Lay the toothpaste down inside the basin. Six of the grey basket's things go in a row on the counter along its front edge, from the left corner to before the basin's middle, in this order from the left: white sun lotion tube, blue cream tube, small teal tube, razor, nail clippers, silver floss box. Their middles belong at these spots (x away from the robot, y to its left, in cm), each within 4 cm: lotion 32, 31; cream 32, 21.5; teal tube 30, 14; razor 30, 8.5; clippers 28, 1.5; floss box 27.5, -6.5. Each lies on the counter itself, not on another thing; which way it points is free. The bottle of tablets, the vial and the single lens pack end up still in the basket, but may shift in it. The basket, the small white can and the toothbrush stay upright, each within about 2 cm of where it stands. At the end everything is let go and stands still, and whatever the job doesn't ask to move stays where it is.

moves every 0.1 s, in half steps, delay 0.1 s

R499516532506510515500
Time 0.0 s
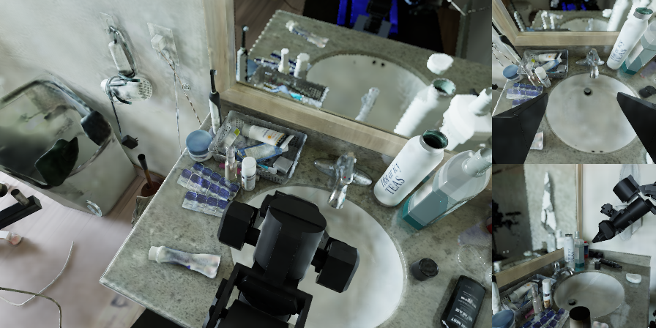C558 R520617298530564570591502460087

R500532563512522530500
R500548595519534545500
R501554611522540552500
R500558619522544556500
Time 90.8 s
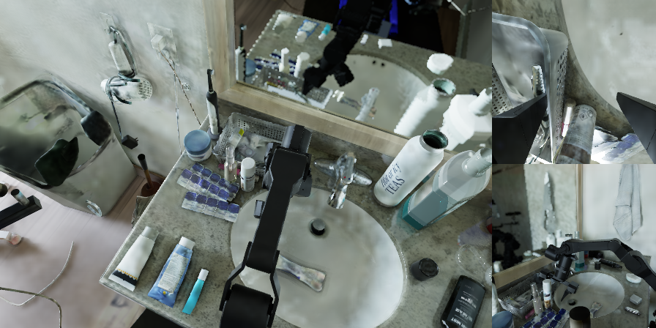C558 R514685346486594531485529406085

R529512496496478471500
R524510500498478473500
R524508502498478475500
R521506505498476475500
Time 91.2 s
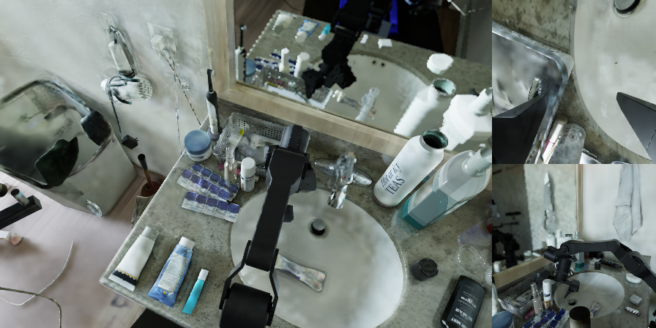C558 R520687346499596529505529404085

R521504507498476473500
R519502511500476472500
R520500515501476470500
R518496517501478470500
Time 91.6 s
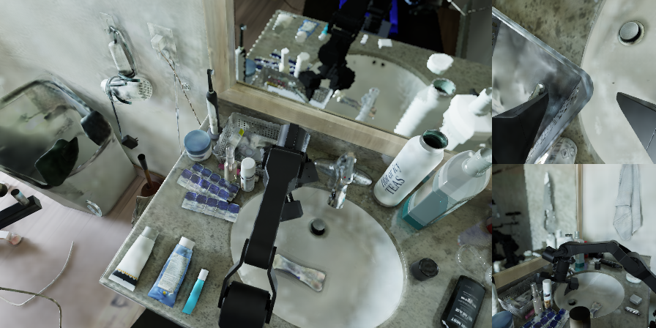C558 R524687348512595529527525407085

R518496515499478469500
R516494515498478471500
R516494517498478473500
R514494516498478475500
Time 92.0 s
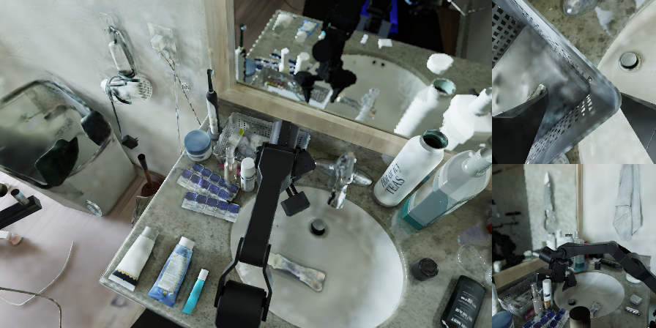C558 R527686351525591532545518413085

R513492518498478475500
R513490518498474475500
R511490518496472475500
R511492518497470481500
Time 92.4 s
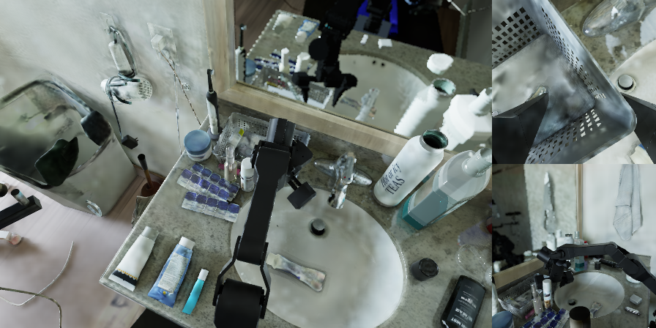C558 R530684355534587535563507422085

R511494520500470488500
R511494520500470488500
R509496520498470486500
R505496521498472484500
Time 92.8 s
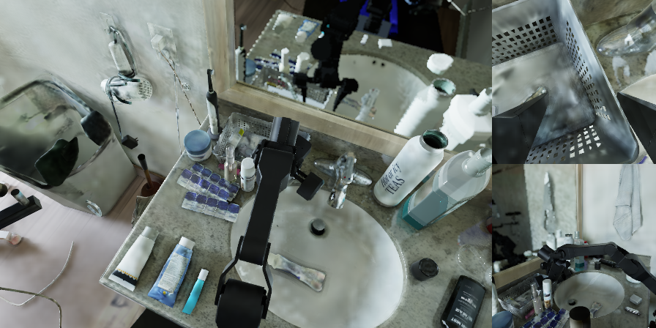C558 R532683359534584542578500437085

R505494523499474482500
R503494523501478482500
R505496523502482484500
R503498523502482488500
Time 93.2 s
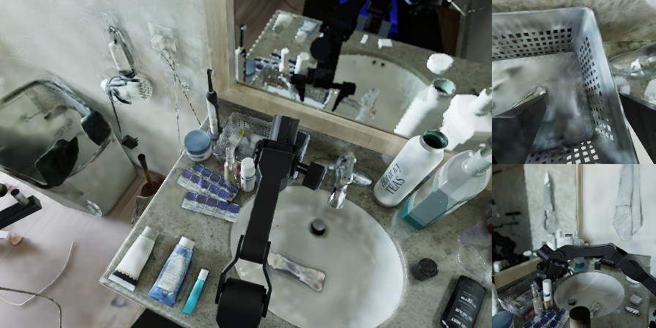C558 R533682363535580548587491451085

R503498523503480490500
R501498522503478490500
R500498524503478490500
R498498524503476490500
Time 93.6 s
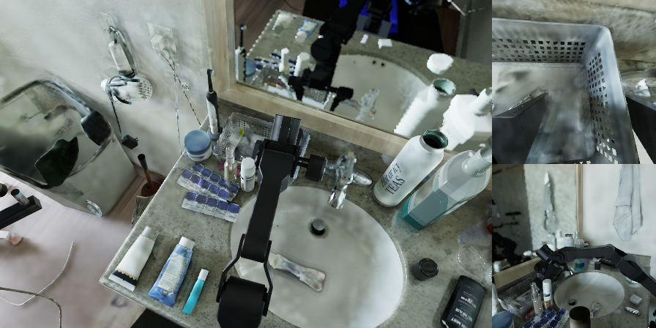C558 R533682368533577555592486463085

R498498524503476490500
R499498522504478488500
R499496522504478488500
R501480508503488492500
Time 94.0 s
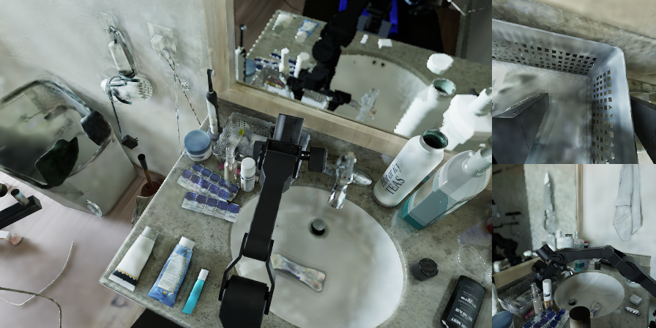C558 R533681372530573561595482476085

R505460497505498497500
R500430490509502497500
R497406491515500496500
R456412509527508520500
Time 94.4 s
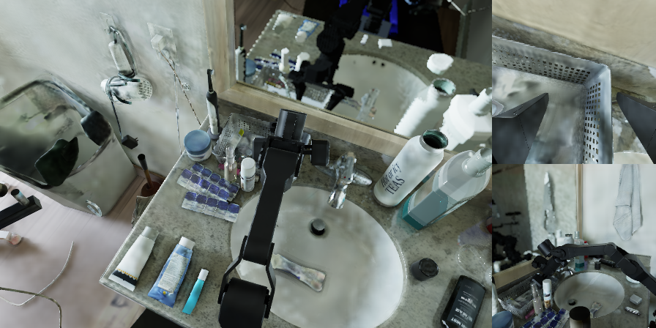C558 R533669372530569566595479478085

R421432526535518546500
R404484530524518564500
R411522525512510569500
R444544512502504555500
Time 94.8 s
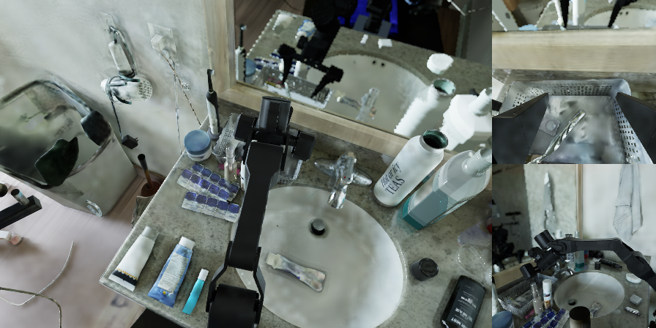C558 R519662376517564575593514467085

R463552502494500542500
R484532500495498519500
R496510501499500508500
hold
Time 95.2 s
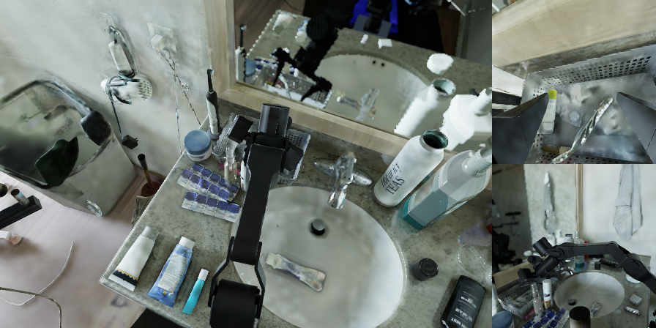C558 R512670377502568573587535465085

hold
hold
hold
R498518498496498501500
R499534496491494503500
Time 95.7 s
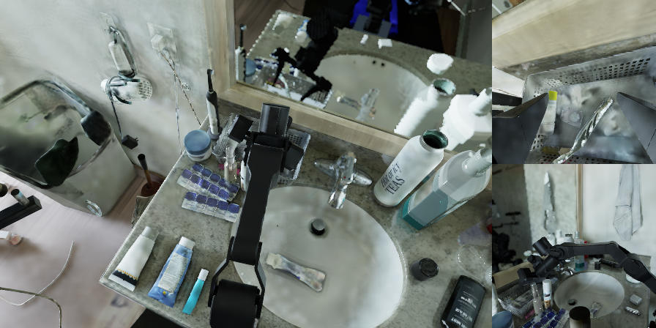C558 R512669377502568573587535465085

R499542496491494503500
R498536498493496503500
R498528500494500501500
R498528502
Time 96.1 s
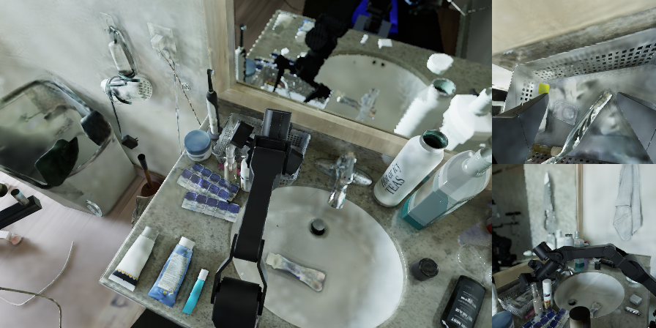C558 R512677376498572569587535465085

R498520502496498499495
R498512500498494498495
R498508500499492494492
R498510502499492494492
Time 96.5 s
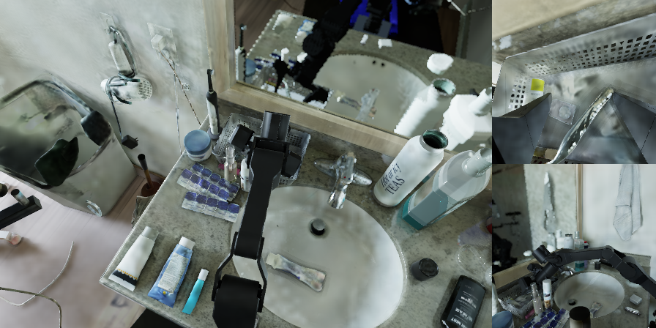C558 R512680376498573568588533467078

R500508502501492494492
R502508502501494496492
R497508506501496496492
R499506508502498498492
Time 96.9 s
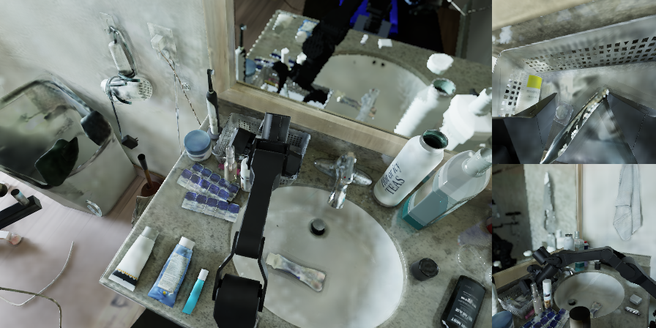C558 R512682377497573568590531470059

R498504510504500501492
R498504512505502505492
R498506516505504507492
R497504518507504507492
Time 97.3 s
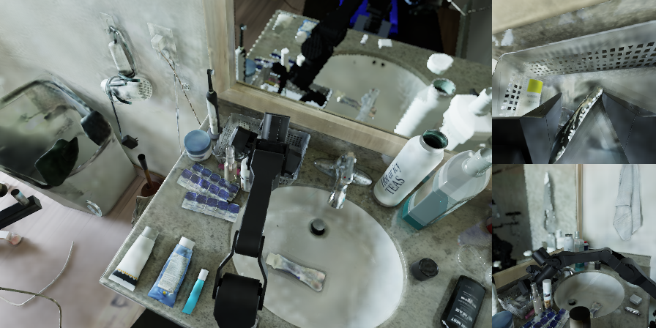C558 R512682379497571571590533471042

R500502516507502505492
R500512512503502505492
R499508508502502502492
R500512502498500500492
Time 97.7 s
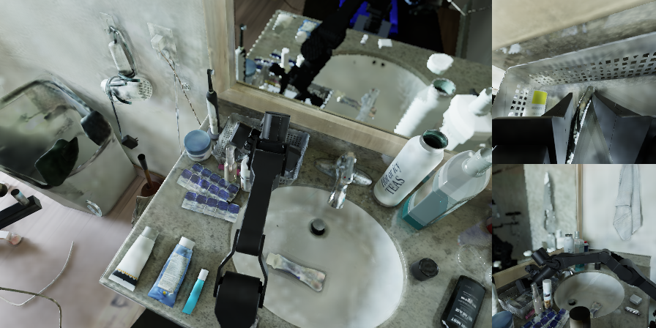C558 R512682382496567574588537471030

R500510498498500500492
R500510498498500500492
R501516496496500501493
R500508498498500500492
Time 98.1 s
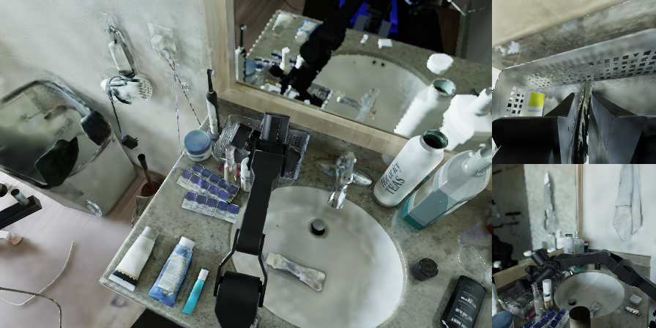C558 R512683382496568574588537471016

R500502500500500500495
R498502500500500500495
R500500500500500500495
R500502500500500500495
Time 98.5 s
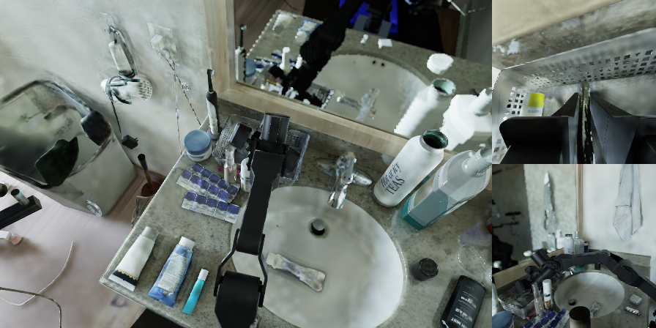C558 R512683382496568574588537471011

R500502500500500500495
R500488500502500500495
R502476502504500499505
R503460505509500497500
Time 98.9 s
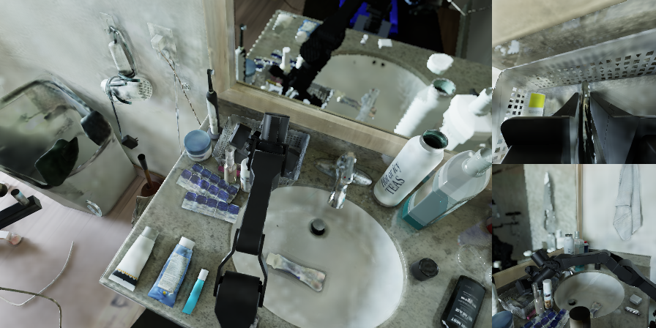C558 R512682382496567574588537471009

R505450505512502498505
R505436505515502496500
R509428505517504495500
R523424495513508492500
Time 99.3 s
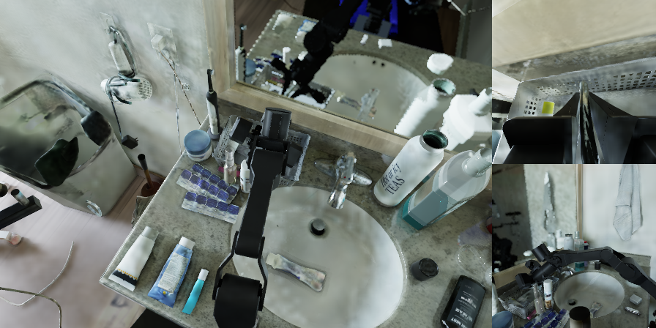C558 R513672383499562579589537473009

R537422483510510489500
R555430456502516486500
R569438434494520485500
R556452436494520489500
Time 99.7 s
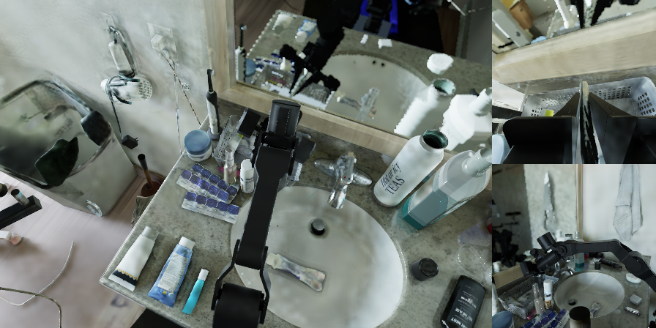C558 R523659376512560579589529464009

R538464447495516493500
R516480474499508496500
R503488492
R500492500
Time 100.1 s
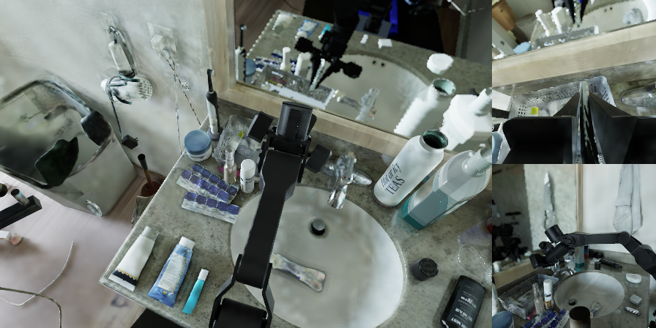C558 R528655369520562576587525457009

R500492500
R500492500
R500492500
R500494500
R500496500
hold
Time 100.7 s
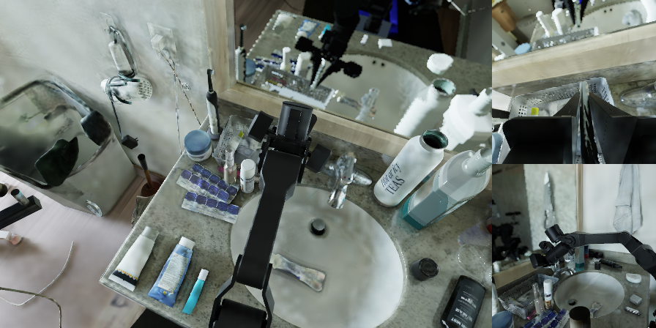C558 R528654369520561576587525457009

hold
hold
R495494469502502502500
R487488437502506502500
R480480406502510502500
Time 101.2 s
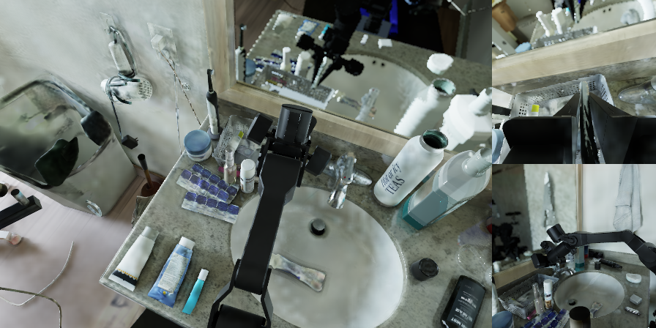C558 R527653363520561576586526456009

R477476389500512502500
R468488382497510504500
R461498383497510504500
R446522392493506505500
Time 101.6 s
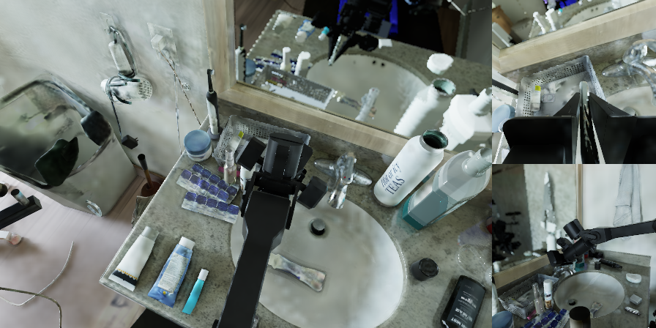C558 R522650343525562575583527451009

R436540401489502504500
R429552406485498506500
R427556410485496506500
R427560410487496504500
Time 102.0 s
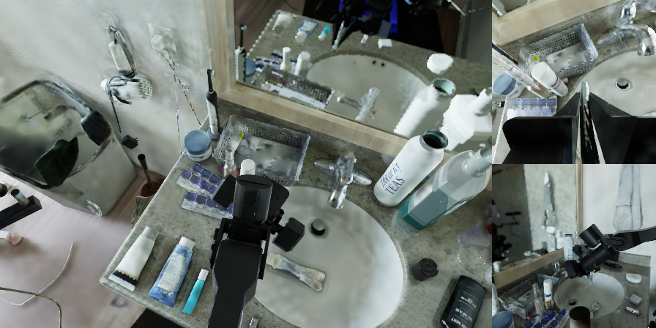C558 R507658321522569569582525448009

R429562410488494502500
R433564413490492500500
R434566415492490501500
R448562429494490499500
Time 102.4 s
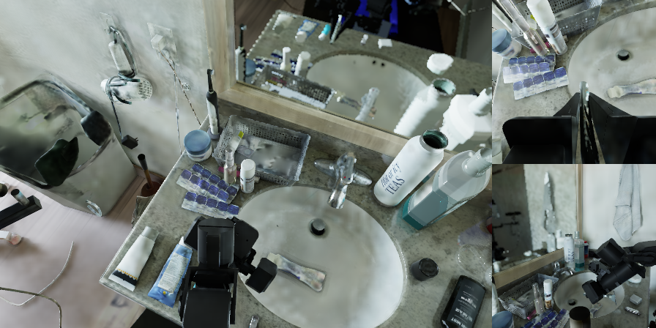C558 R493670303518574565584522451009

R460552445496490499500
R477542466498494500500
R485540477
R492538487500498500500
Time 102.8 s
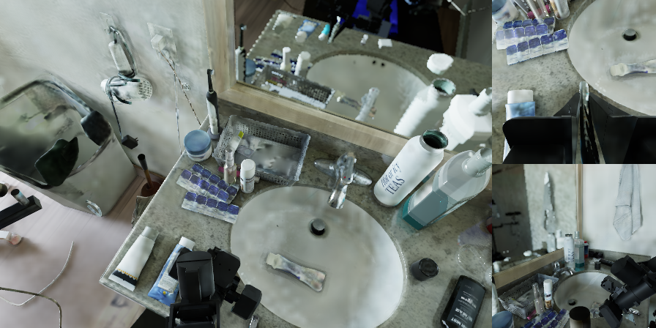C558 R487680295516575564587521454009

R494540489
R497524495
R498508500
R501508496
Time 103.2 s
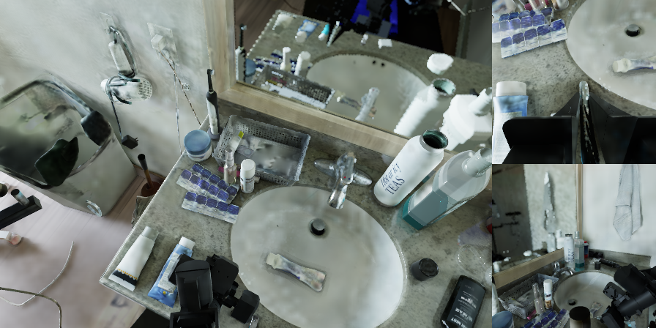C558 R486683294515574566587522455009

R501508496
R501508496
R501508496
R499508496
R499506496
R501508496
R501508496
R499506496
R499506496
R501506496
R501506496
R501506496
R499506496
R499506496
R501506496498498500514
R501506496498498500508
R500502490498500500508
R496490487
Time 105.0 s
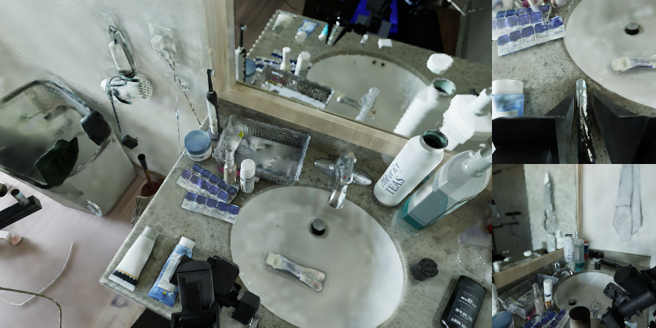C558 R486684293515575565587521456015

R491482476500496500509
R490472470502494500500
R491470464502494500505
R496470461502496500500
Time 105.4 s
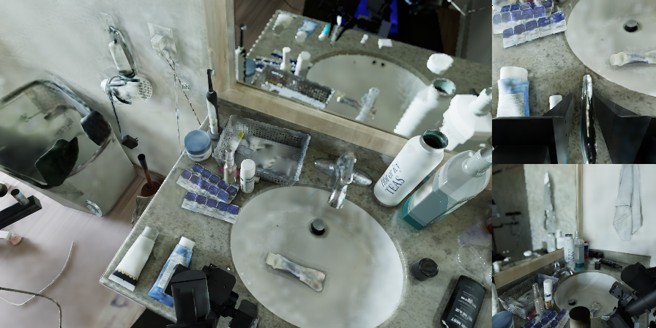C558 R485681287513576564588521458024

R508476461502500500508
R518482462502504500507
R530492466502508498513
R537496471501512496508
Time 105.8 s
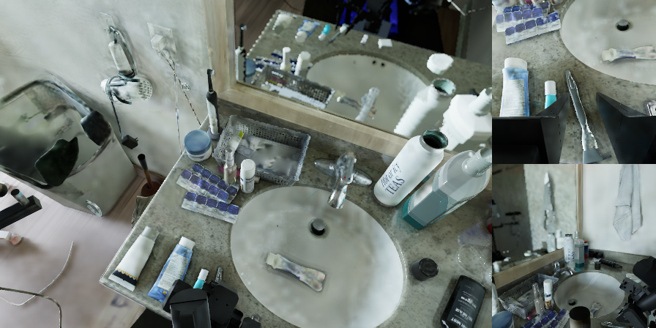C558 R488678278515576564587520456037

R540498474501514496514
R541498472501516496508
R538478478501512496513
R533456483501508494506
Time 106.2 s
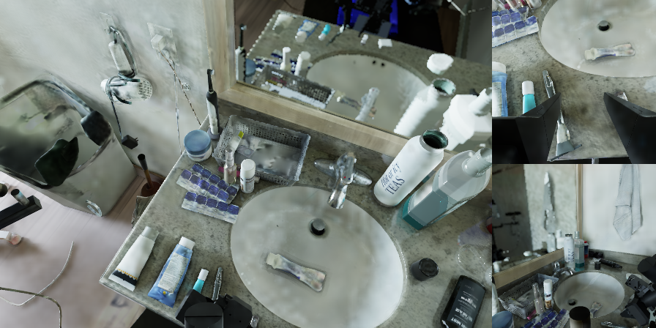C558 R496678273523576561583517447054

R524422491501502492506
R517402497498496490500
R518380499498496488500
R523372497498496488500
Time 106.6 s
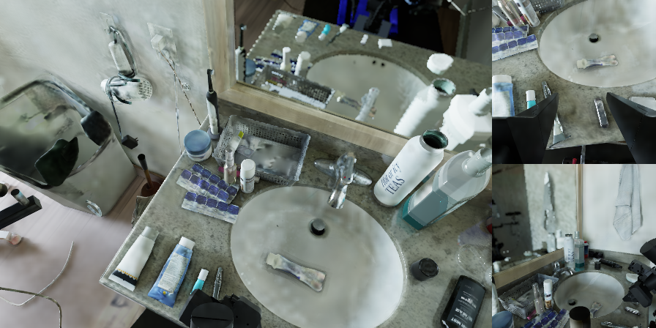C558 R500660271528576559584511447060

R521392497498498490500
R515418496499498494500
R506458499
R502482500
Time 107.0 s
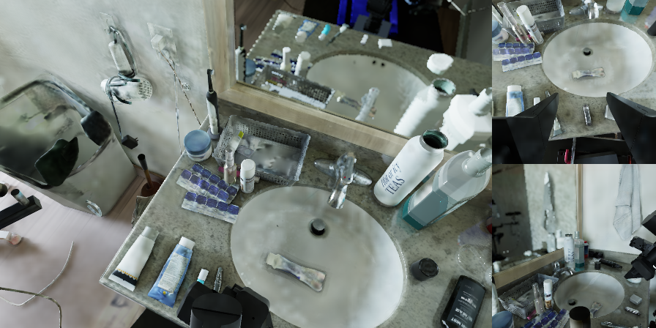C558 R503644270531575558585505448060

R500496502
R500494502
R500496500
R500494500
R500496500
hold
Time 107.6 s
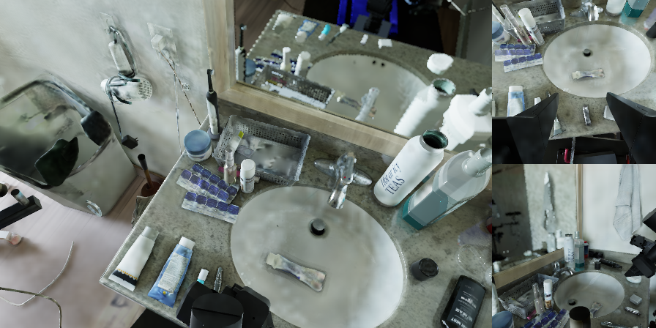C558 R503644271530575558585506448060

hold
hold
hold
hold
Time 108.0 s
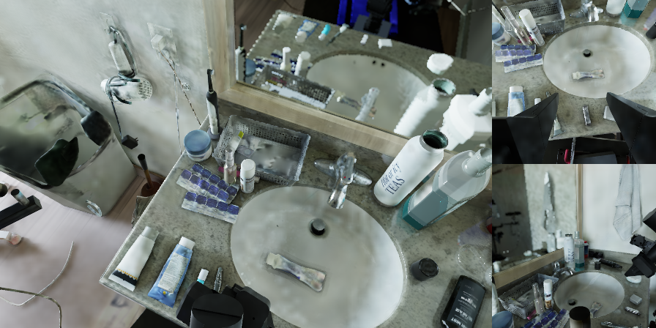C558 R503644271530575559585506448060

hold
hold
hold
hold
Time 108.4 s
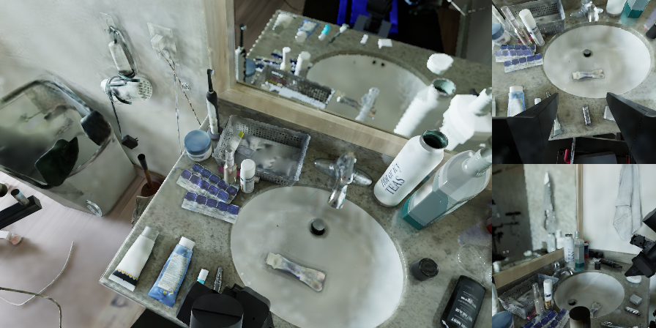C558 R503644271530575559585506448060

hold
hold
hold
hold
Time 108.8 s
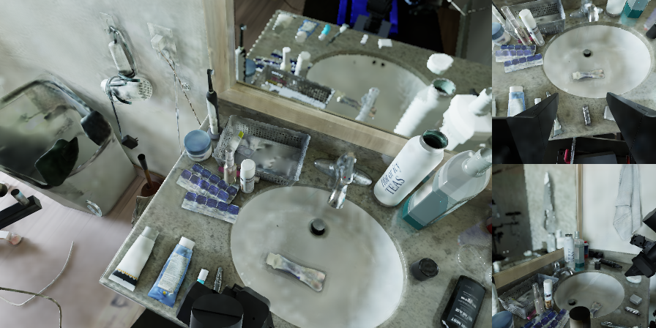C558 R503643271530575559585506448060

done
